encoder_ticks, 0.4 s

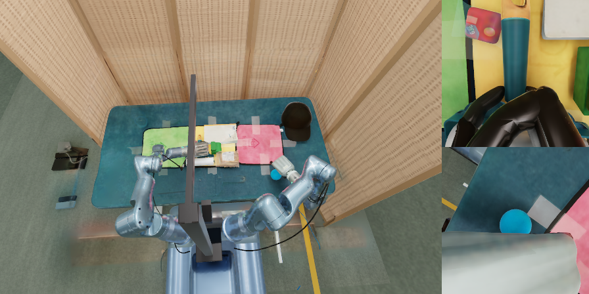R joints 39 -68 -35 -88 -75 82 -20, 321 -385 84, 1 3 -100, 84 54 3, 80, tips -16 84 128, -25 150 137, -35 86 99, -47 84 79, -64 80 72. L joints -80 -106 41 -33 82 56 4, 497 52 32, 17 18 -97, 1 -98 -18, 21, tips 26 96 107, 50 120 128, 46 83 83, 57 81 65, 70 83 52. Camera -168 -48 1265, 48 -2 -87, -5 -100 0
2490,1273,1649,1045,1190,2980,1823,80,-16,84,128,-25,150,137,-35,86,99,-47,84,79,-64,80,72,1135,838,2520,1668,2985,2689,2091,21,26,96,107,50,120,128,46,83,83,57,81,65,70,83,52

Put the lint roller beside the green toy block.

2490,1273,1649,1045,1190,2980,1823,87,-16,85,128,-25,149,138,-35,86,99,-47,84,79,-64,80,72,1140,812,2525,1712,2988,2678,2067,4,26,96,107,50,120,128,46,83,83,57,81,65,70,83,52
